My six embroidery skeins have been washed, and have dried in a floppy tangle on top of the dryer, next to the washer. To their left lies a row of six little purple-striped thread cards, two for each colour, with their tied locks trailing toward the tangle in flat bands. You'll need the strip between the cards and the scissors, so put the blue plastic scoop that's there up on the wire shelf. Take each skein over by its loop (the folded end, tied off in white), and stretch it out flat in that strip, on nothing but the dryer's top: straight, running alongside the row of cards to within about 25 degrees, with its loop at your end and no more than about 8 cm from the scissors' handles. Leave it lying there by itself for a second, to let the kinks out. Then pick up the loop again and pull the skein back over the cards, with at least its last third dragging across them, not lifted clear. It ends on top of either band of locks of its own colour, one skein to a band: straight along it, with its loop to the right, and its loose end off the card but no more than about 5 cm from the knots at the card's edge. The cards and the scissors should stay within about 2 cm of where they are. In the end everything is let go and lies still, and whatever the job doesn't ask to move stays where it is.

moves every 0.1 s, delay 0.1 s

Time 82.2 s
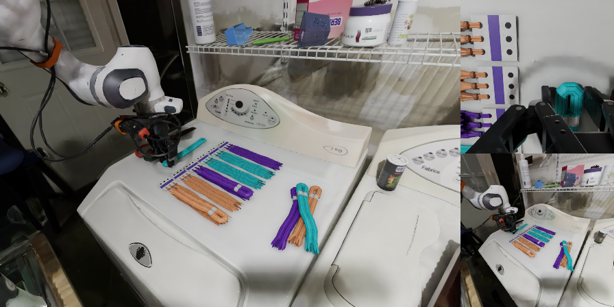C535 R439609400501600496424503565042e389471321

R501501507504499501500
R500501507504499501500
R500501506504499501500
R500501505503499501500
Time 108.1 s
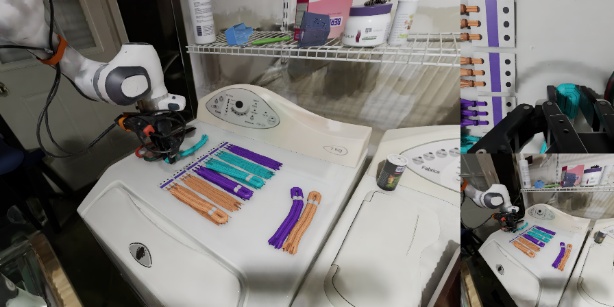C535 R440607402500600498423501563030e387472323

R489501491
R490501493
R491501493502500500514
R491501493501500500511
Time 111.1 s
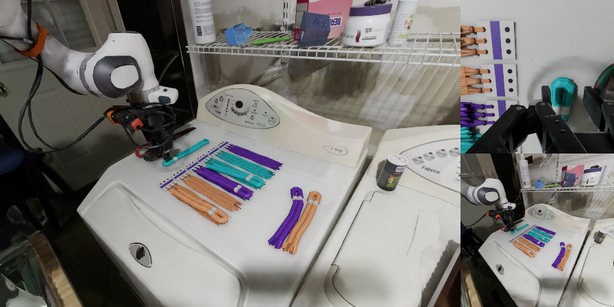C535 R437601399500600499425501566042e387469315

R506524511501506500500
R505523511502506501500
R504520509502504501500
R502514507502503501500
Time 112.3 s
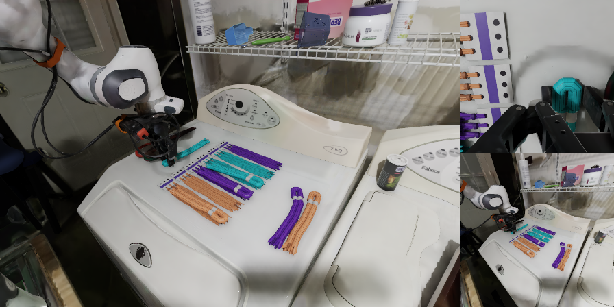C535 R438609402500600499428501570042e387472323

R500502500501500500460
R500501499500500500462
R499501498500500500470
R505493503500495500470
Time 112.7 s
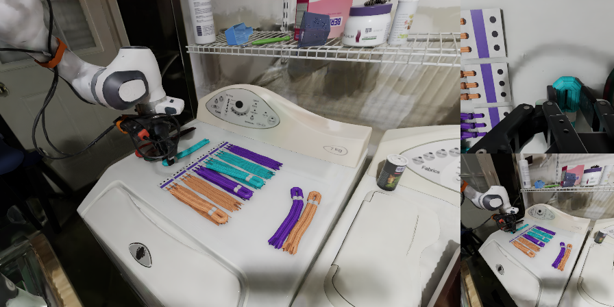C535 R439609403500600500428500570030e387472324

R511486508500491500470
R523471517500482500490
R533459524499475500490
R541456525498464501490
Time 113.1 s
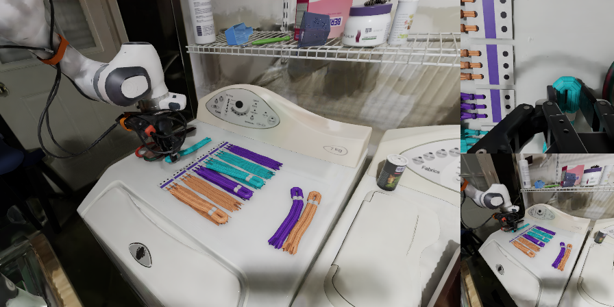C535 R442605405501600502421500561030e388472324

R545459524498456500490
R545471517497450500490
R543483512497447500490
R539494506496445500490
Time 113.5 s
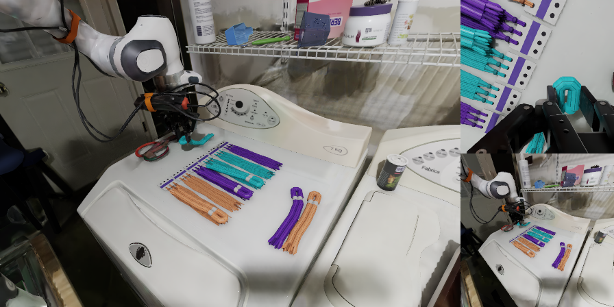C535 R455593411501600503402501521030e391473325

R538500503496445501490
R539503499497445501490
R542503497497445501490
R548504490497451501490
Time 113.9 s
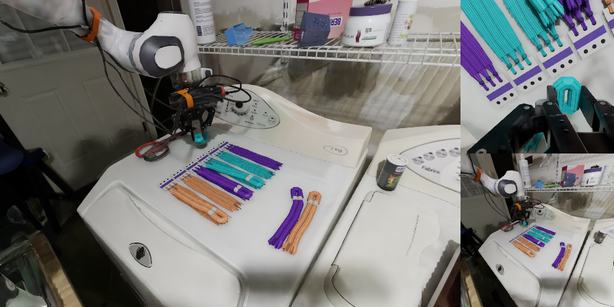C535 R467594411501600502406502465030e395476329

R552505485498457501490
R554507478498470501490
R553508473498480501490
R551510470498488501490
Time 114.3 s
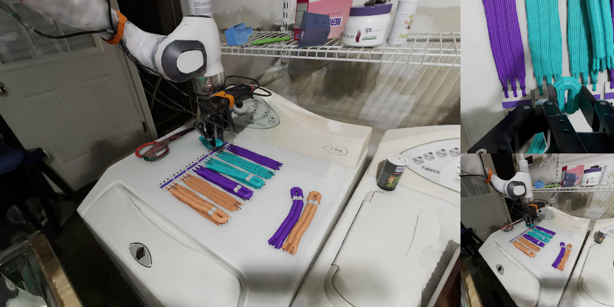C535 R483596405501600501428502430030e402480331

R548511469498493502490
R547513469499496502490
R546514468
R545514469
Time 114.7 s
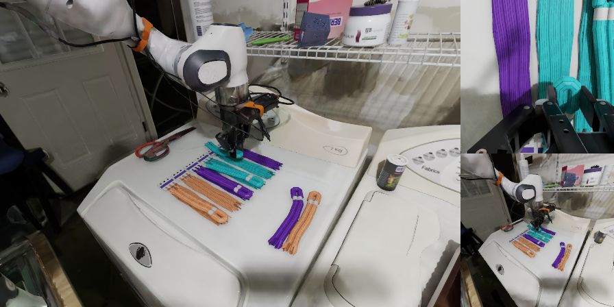C535 R498601394501600501434501425030e409483332

R544513470
R540510475
R536507479
R527504486
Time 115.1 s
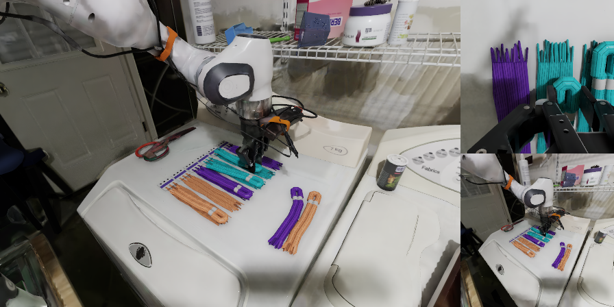C535 R511606382500600500434500425030e416487332

R520501491
R512498498
R506496502
R503497503
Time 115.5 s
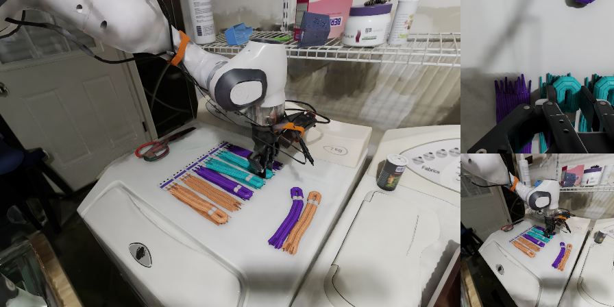C535 R517608378501600501434501425030e419490332

R501497503
R500496503
R500496503
R500497503
R500497502
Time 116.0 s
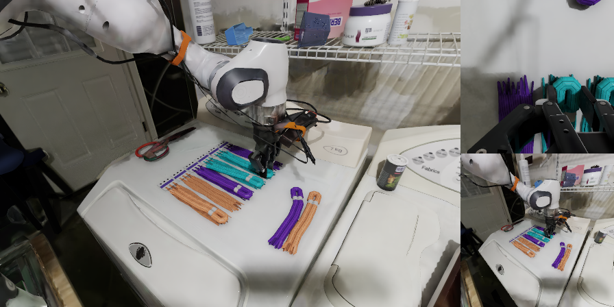C535 R517607379500600500434500424030e420490332

hold
hold
hold
hold
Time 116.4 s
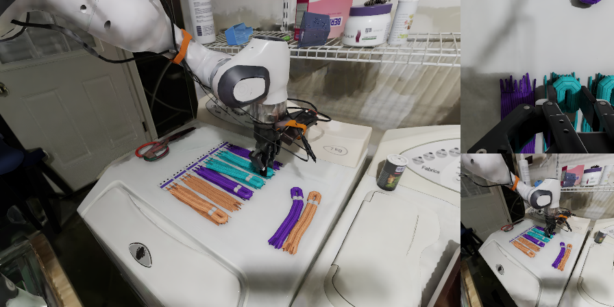C535 R517607379499600500435500424030e420490332

R500500499500501500514
R500500499500501499513
R500496499500501499513
R500491499500502499506
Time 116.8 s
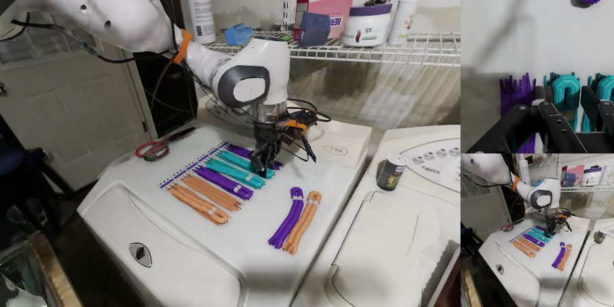C535 R517607379499600500435500424040e420490332

R501482497500509500500
R501473496500515500500
R502464493499528500500
R502459492499538500500
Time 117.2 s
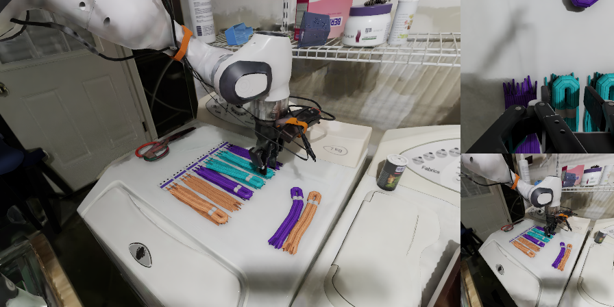C535 R519604379499600500428500431043e419490332

R502463490499552500500
R503469489500562500500
R504480487500569500500
R505488486499573500500
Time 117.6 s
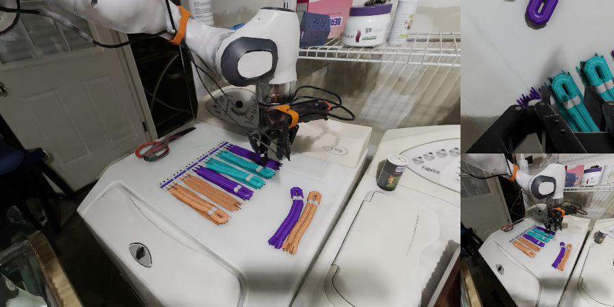C535 R521594376499600500403499475043e417488331

R505494485499575500500
R506497486498576500500
R508500486498576501505
R509503486498577501505
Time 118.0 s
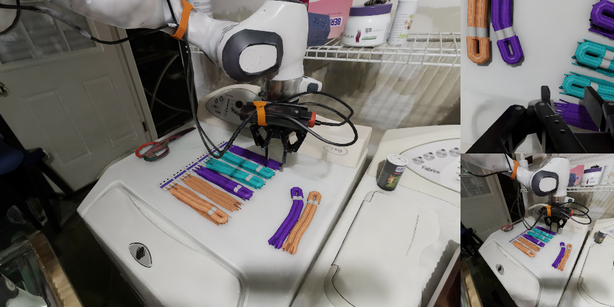C535 R523591372498600501413498549043e416488332

R511504486497577500500
R512504485497577500500
R512504486497577500500
R512503485497577501500
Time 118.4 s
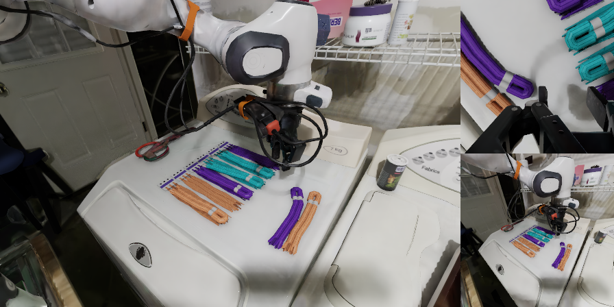C535 R525592368498600502472498596048e417490334

R512503485496577501500
R512503484496577501500
R512503484496577501500
R512503484496577501500
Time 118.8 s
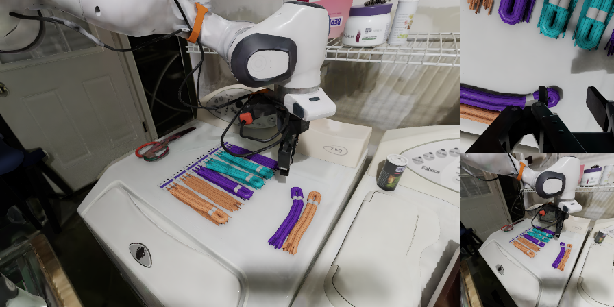C535 R528593364497600502548499588048e417492337

R511503484496574501500
R511503484495572501500
R509503486496562501505
R508502488496554501505
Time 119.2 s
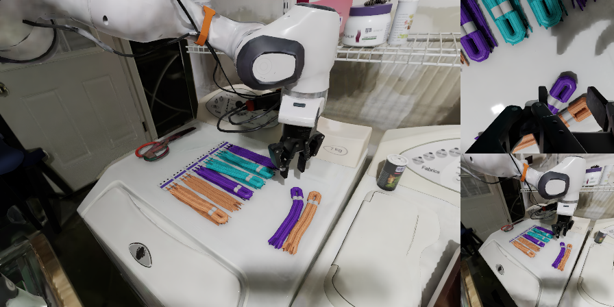C535 R531594360497600502595502532049e418495340

R506501490496540501500
R505500492497530500500
R503500494497518500500
R502499495498511500500
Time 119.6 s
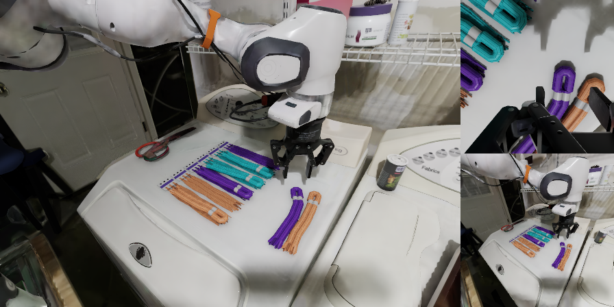C535 R533595358497600502600503494053e419498342

R501499496498506500500
R501498496499504500500
R500498496499504500500
R500498495499503500500
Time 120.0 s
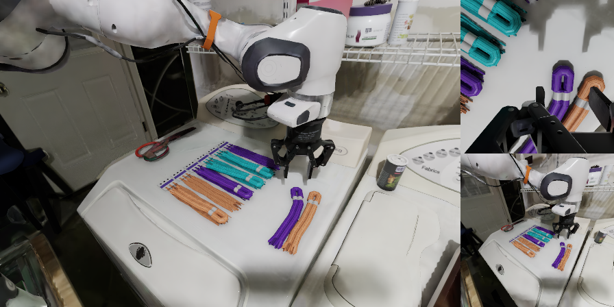C535 R533595358497600501599503488053e419499342

R500499496
R500500498
R499500499
hold
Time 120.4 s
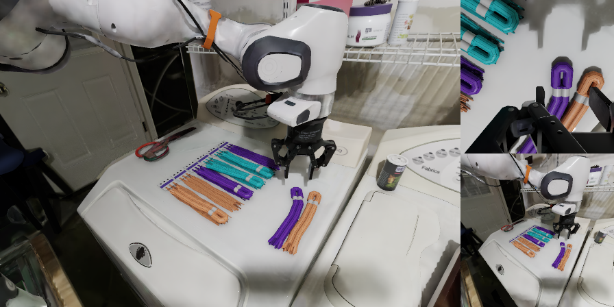C535 R533594357497600500599503486053e419499343

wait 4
R500510502500500499500
R500519504500500498500
R501528506500500497495
R502534508499500496495
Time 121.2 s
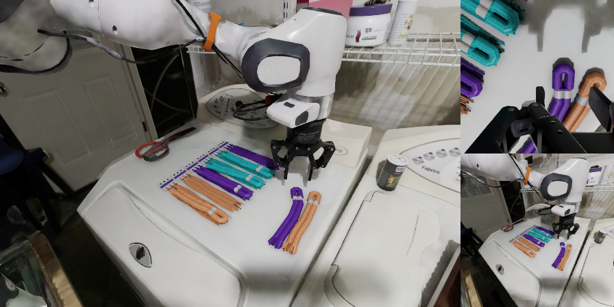C535 R533596358497600500599503486052e419500344

R503534506500500496500
R503532504500500496500
R503525502500500497500
R503519500
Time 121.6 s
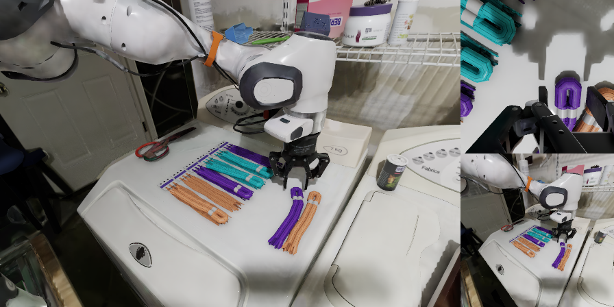C535 R533605359499600499599501485048e420503346

R503511501
R503507501502500498500
R503504501502500498500
R503503501502500498500
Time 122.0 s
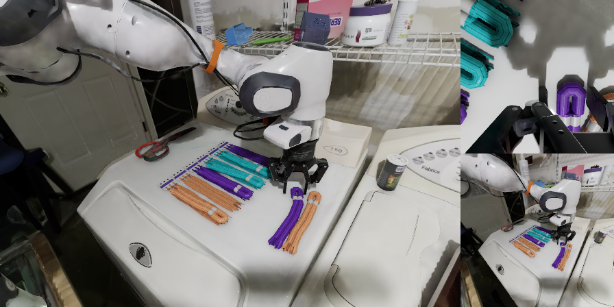C535 R533609359499600498599501485048e420505347

R503503501502499498500
R503503501502499498500
R501503501502499498491
R500501500502499499491
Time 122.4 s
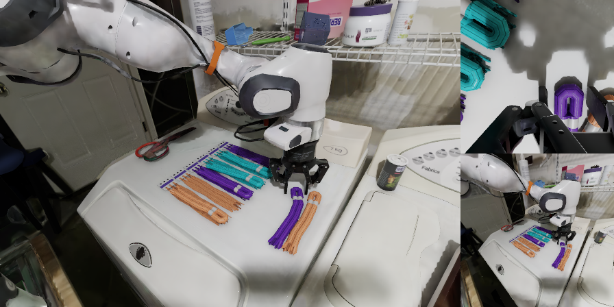C535 R534610359500600498599499485047e420505347

R498499501502499500460
R498499500501499500461
R498499500501499500464
R498500500501499500469
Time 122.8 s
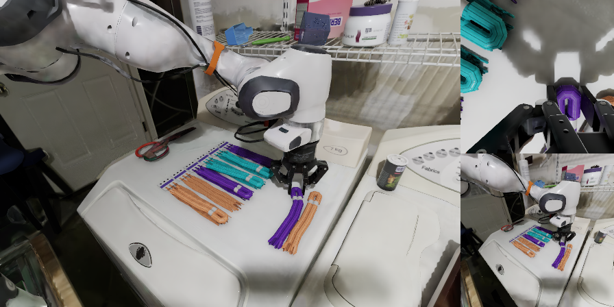C535 R534610359501600499599499485031e420504347

R498500500500499501469
R498500500500500501469
hold
hold
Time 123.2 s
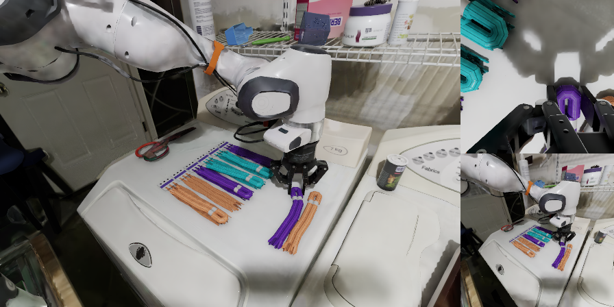C535 R534610359501600500599499486031e420504346

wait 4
R498495498
R498491497
R497478492
R498466488
R498448480
R496434475
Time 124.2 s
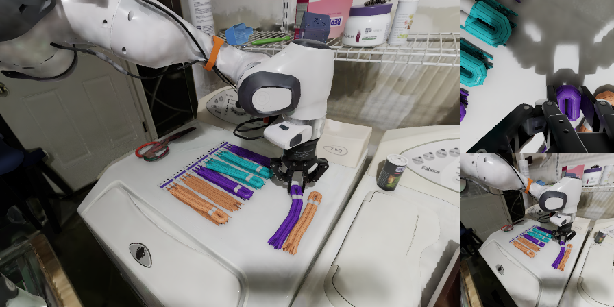C535 R534606358500600501599500485031e420502345

R494423472
R492418471
R491419472
R491423473
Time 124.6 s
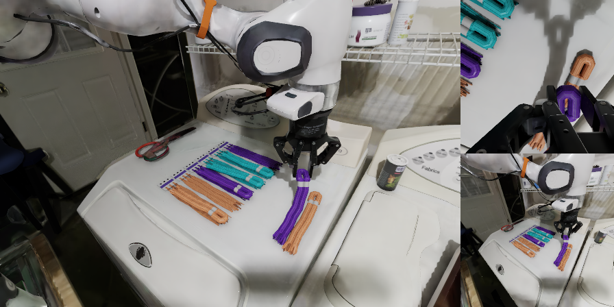C535 R534585351500600501599500485031e416493339

R492434477
R494443480498500500490
R497457486497500500490
R500467490496500500490
